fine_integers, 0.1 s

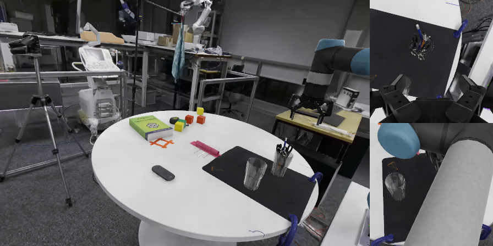R 376 -23 311, -1 -8 -100, -94 -33 4, 85. Camera 167 854 548, 66 -65 -38, -66 -74 11
37576,-2318,31097,25079,-17672,595,8489

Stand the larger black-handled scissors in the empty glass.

39121,-3333,27770,22376,-20445,767,8489
